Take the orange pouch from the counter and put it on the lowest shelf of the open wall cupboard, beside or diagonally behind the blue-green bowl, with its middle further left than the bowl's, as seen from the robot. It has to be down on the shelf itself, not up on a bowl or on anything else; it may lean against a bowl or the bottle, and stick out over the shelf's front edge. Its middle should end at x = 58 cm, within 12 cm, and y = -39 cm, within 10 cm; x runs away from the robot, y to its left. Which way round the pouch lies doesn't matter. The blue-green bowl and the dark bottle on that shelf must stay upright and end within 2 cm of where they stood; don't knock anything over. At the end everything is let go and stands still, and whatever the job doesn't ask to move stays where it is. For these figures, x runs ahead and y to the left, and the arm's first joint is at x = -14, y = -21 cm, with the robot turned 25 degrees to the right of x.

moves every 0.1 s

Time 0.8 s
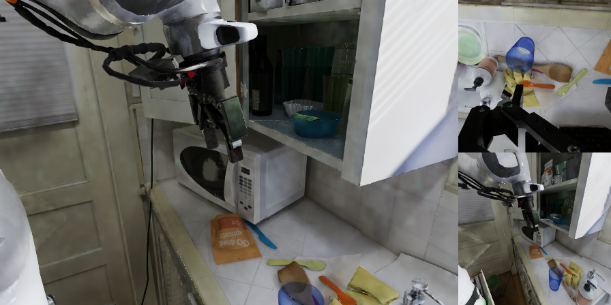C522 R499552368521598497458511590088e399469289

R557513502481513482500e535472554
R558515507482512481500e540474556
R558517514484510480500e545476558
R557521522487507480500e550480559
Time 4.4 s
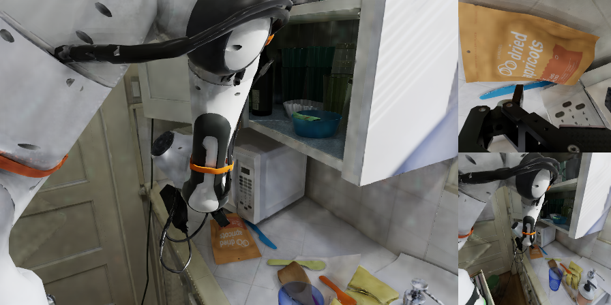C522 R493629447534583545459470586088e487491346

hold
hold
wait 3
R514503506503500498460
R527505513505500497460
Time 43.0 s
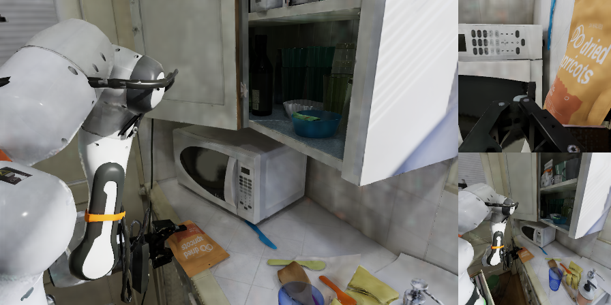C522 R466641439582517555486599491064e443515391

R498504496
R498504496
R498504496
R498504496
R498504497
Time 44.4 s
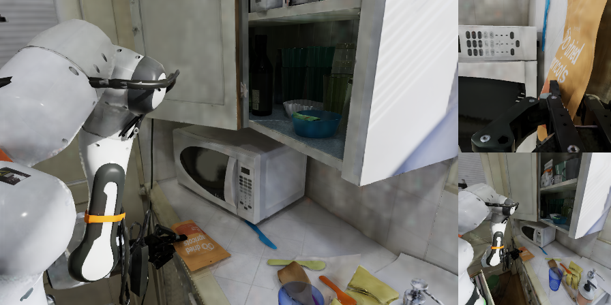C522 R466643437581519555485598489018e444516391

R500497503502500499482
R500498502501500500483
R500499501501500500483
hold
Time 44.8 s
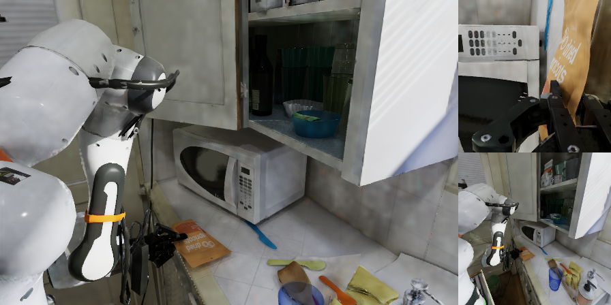C522 R466642438581518555485598490017e444515391

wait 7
R502496501499500499490
R504491502
R506487503498500498490
R508483504497500497490
R509479504496499497490
R510477504495499497490
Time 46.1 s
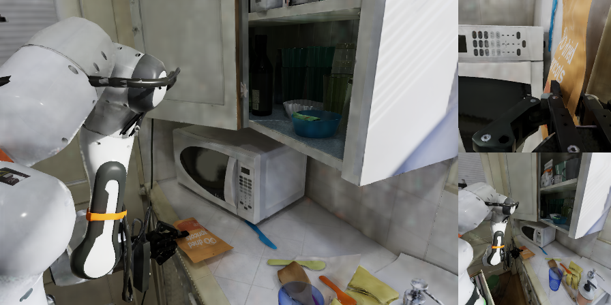C522 R468640439582516555487599490016e444514390

R507480502496499498490
R504485501496499499490
R502490499497499499490
R501492499497499500490
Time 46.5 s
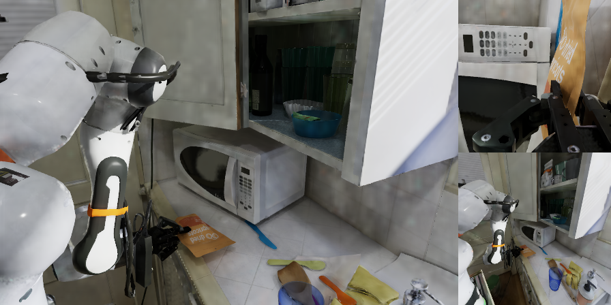C522 R469638440582516555488599489016e445512389

R501493499497499500490
R501493499497499500490
R501493500
R501494500
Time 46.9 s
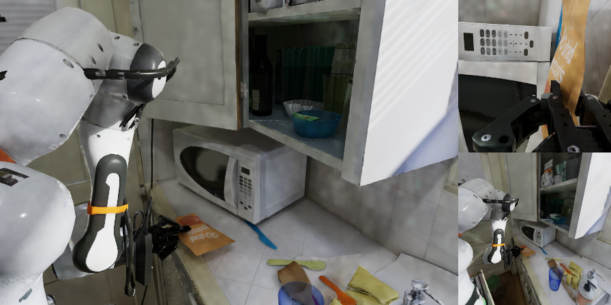C522 R469636439582517555489598487016e445510389

R501497499
hold
hold
hold
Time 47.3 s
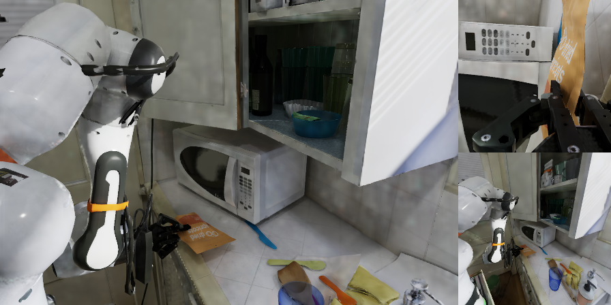C522 R469635439581517555489598486016e445508388

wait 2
R503491501497500497490
R505481502494500494490
R508468501491499491490
R510459499489499490490
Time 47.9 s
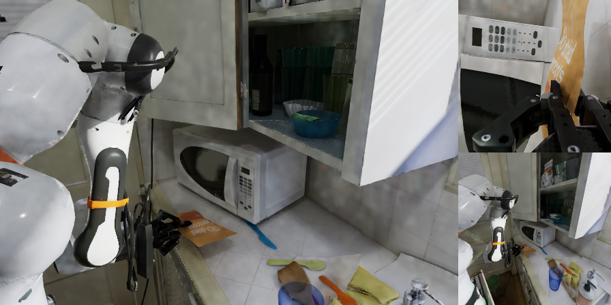C522 R470631440582516555495598480016e445505387

R512452495486499488490
R513448493484499487490
R514446491484499486490
R514445490483499486490
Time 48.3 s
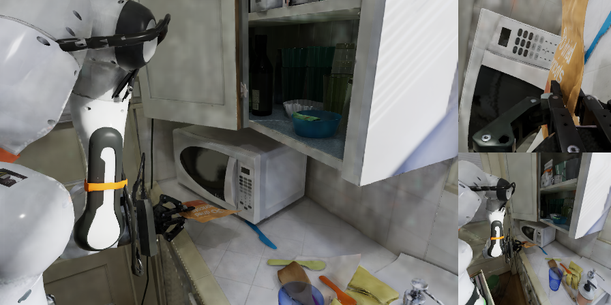C522 R474618440583513554508593465016e443494380

R514445490483499486490
R514445490483498485490
R513445490484498485490
R514445490484498485490
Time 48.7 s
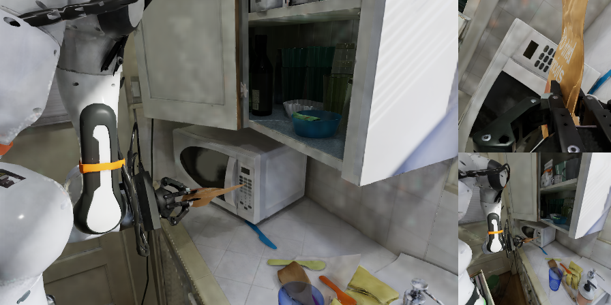C522 R478604438584510554523583449016e441482371

R514445490484499486490
R514445490484499486490
R514444491484499486490
R514444491484498485490
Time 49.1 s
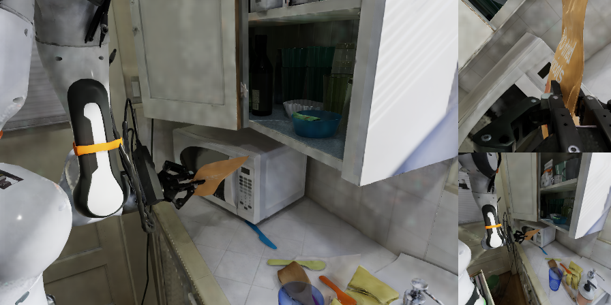C522 R482589436584507554535569436016e438472359

R514444491484498485490
R514444491484498485490
R514443492484498485490
R513443493485497485490
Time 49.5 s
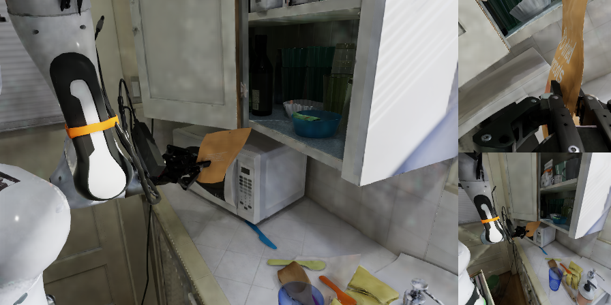C522 R487575433584505554545550426016e434464345

R513443494485497485490
R513443495485496485490
R513443495485496485490
R513442494485496485490
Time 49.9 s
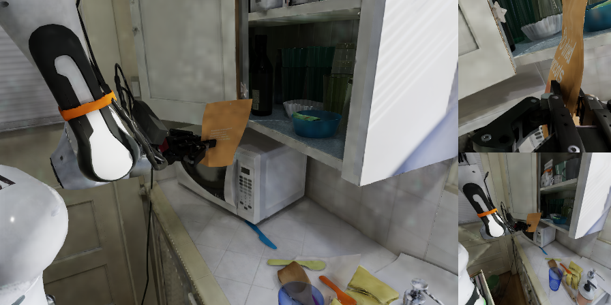C522 R491561432583502555553529420016e429460329

R512442494485497485490
R512442494485497484490
R512442494485497484490
R512442494485496484490
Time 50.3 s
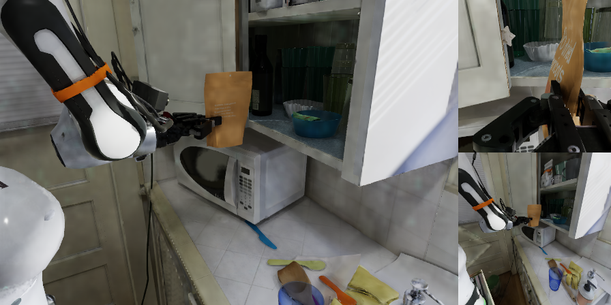C522 R495546430582500557557506418016e423458315

R509457496490497489490
R505471497495498493490
R501484500499499497490
R500492502
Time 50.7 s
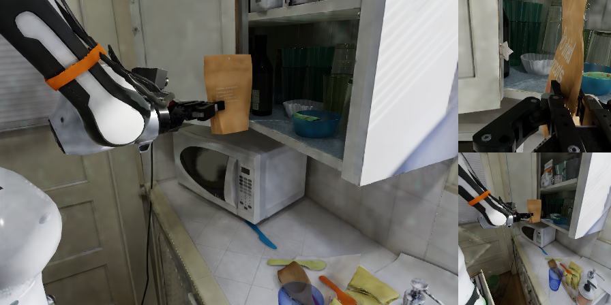C522 R496539428581498558558495419016e418459307

R501494504
R501494505
R501494505
R501494504
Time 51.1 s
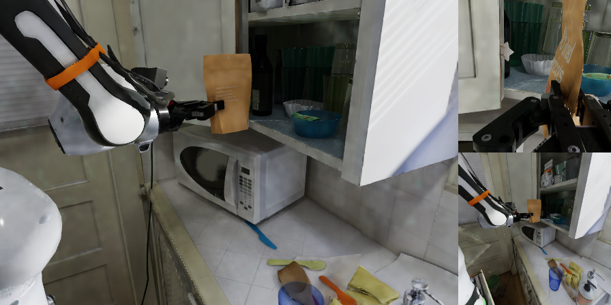C522 R496538428581498559559495419016e418459307

R502495504
R501497503
R501499502
hold
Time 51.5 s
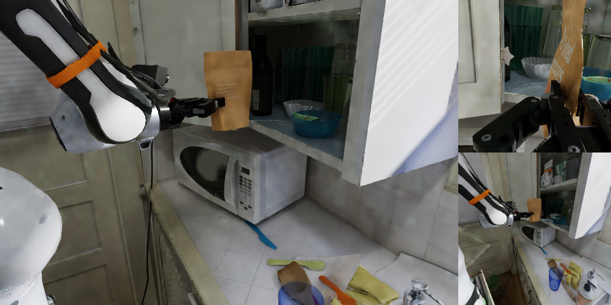C522 R496537429581497559559496419016e419459307

R500502501
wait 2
R512504510
R523506519
R532509525
R538513530500501500490
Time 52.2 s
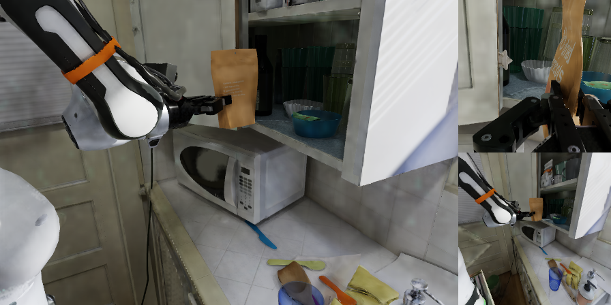C522 R502536432580496559559495420016e421459311

R540515534
R539515534
R539515535
R539514536
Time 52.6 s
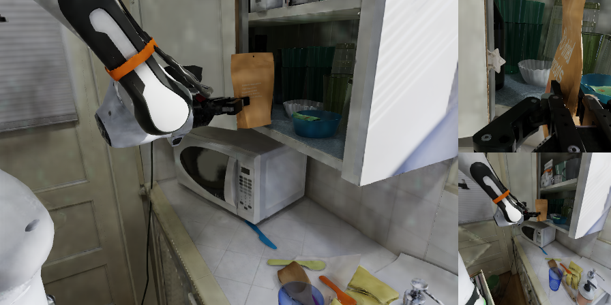C522 R513539440581497559559494419016e429459322

R534512532
R530512530
R526511526
R519509522
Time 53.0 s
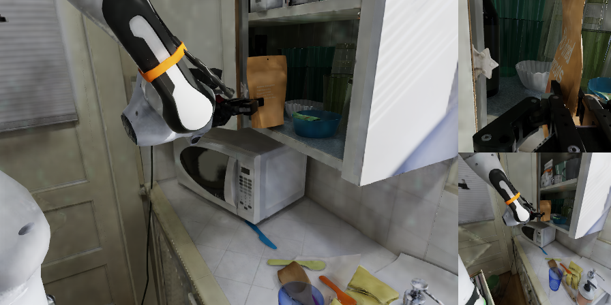C522 R523541447581498559559494419016e436460331

R516508519
R513507517
R511506515
R509506513
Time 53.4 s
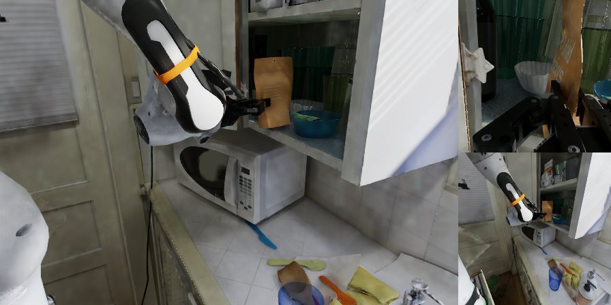C522 R527542451581497559558494419016e440461335

R507505511
R504508509
R503510508
R501511507
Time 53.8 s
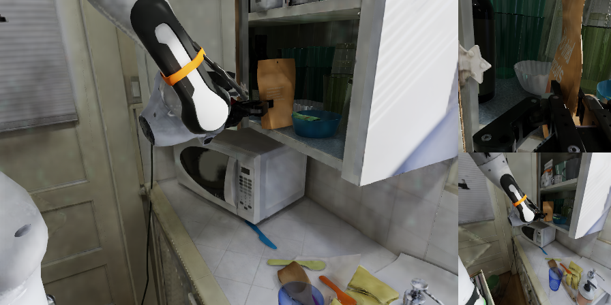C522 R529544452581498559559494419016e442462337

R500509506
R499507505
R499507504
R498507504
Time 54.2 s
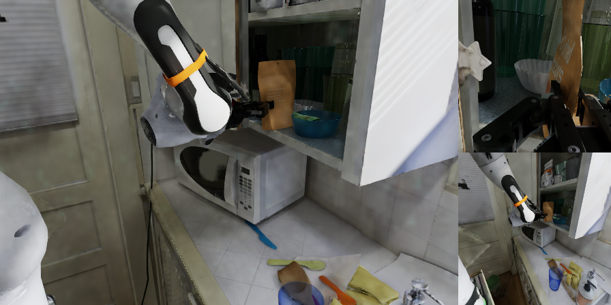C522 R529544453581498559559494419016e443463338

R498506503
R498506503
R498506503
R498506503
R498506503
R497505503
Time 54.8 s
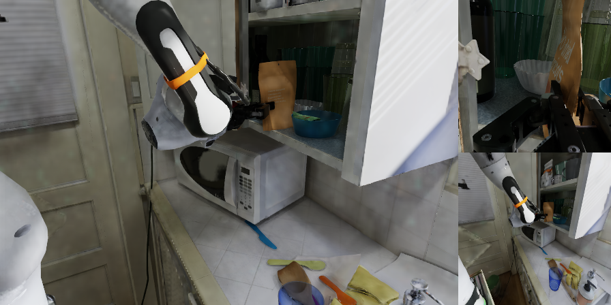C522 R530545453581496558558495419016e443463339

R496504503
R496504502
R497504502
R497504501
R497504501
R497504500
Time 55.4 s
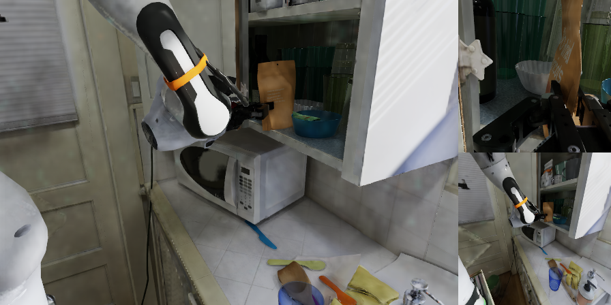C522 R529545454581496559558495419016e444463339

R498504500
R498504500
R499504500
R499504500500500500534
R499503499500500500534
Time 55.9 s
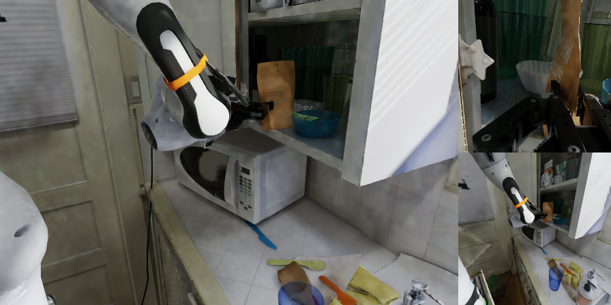C522 R529546454581496559559496419021e444463339

R499503499500500500532
R500500498500500500524
R502494498500500499515
R503490497500500498506
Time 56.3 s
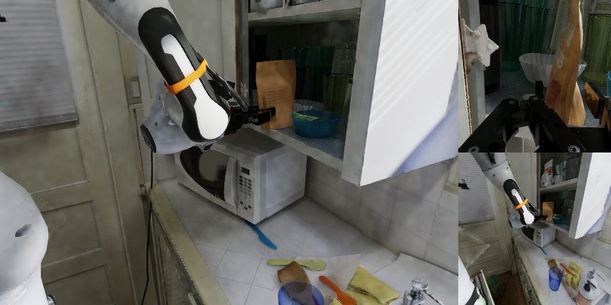C522 R528548454581497559559496419050e444464340

R503490497
R503490497
R502492497
R502495497
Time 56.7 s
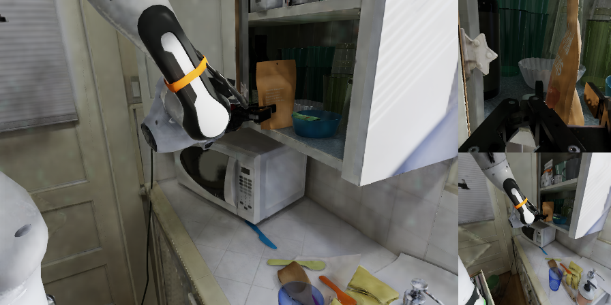C522 R529546454580496559559496419050e444464340

R501498497
R500501497
R499502498
R491501492499500500520
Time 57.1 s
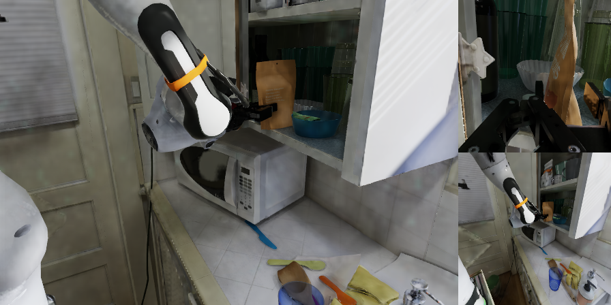C522 R529546454580495559559496419051e443463339

R482499486499500500520
R471495479500500500527
R462490473500500500518
R459487471501501500509
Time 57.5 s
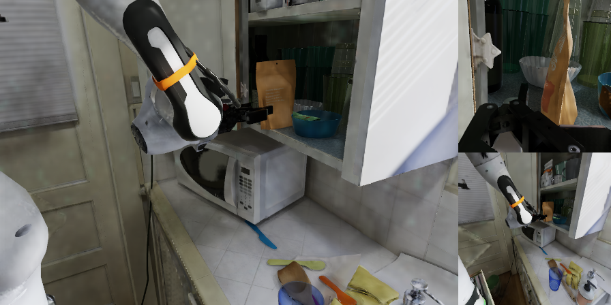C522 R523546449580496560560494420079e440461335

R467487475
R472488476501502500509
R476490479501502500509
R478492481501502500507
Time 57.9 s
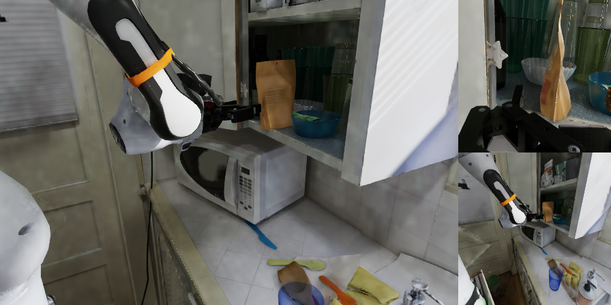C522 R515542443580496560560495420088e433459328

R480493484
R483494486
R485494489
R487495490
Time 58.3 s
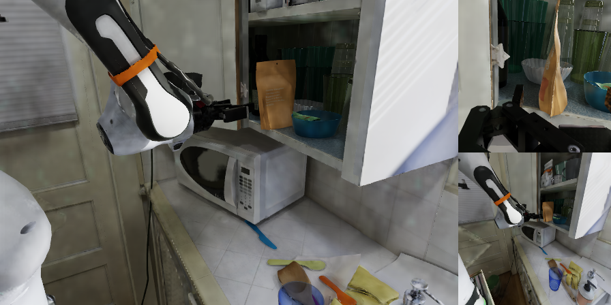C522 R511541440580495560560495420088e429459324

R488496492
R488496492
R488497493
R490497495
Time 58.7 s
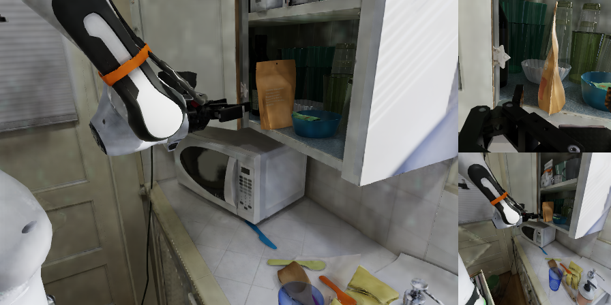C522 R508540438580495560560495420088e427458321

R492498496
R495499498
R496500499
R496500500
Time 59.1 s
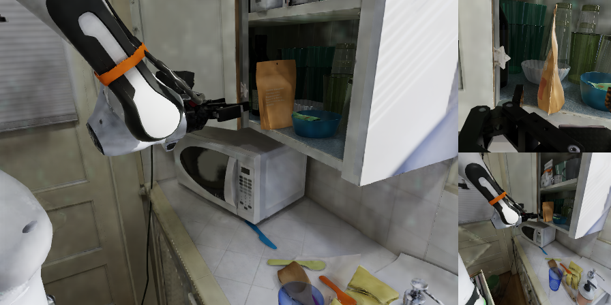C522 R508540437580495560560495420088e426458320

R496500500
R496500501
R498500501
hold
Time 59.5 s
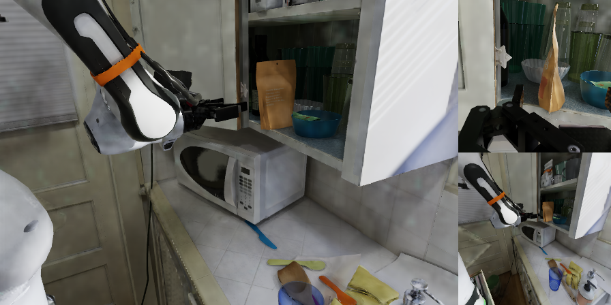C522 R507540437580495559559495419088e426458320

hold
hold
hold
hold
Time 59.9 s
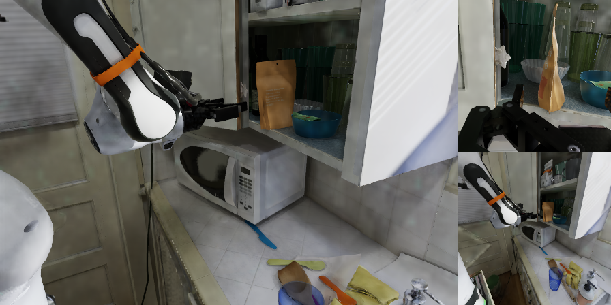C522 R507540437581495559559496419088e426458320

hold
hold
hold
hold
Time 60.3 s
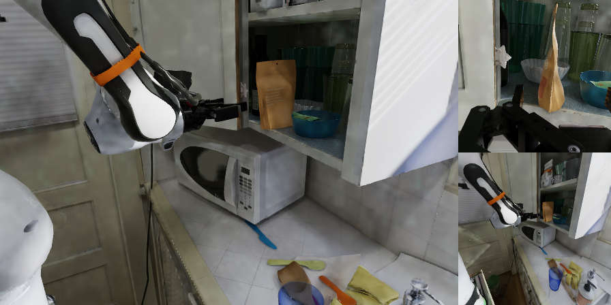C522 R507540437581495559559496419088e426458320

hold
hold
hold
hold
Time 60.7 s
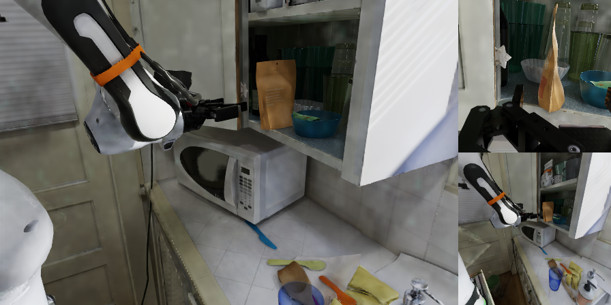C522 R507540437581495559559496419088e426458320

done
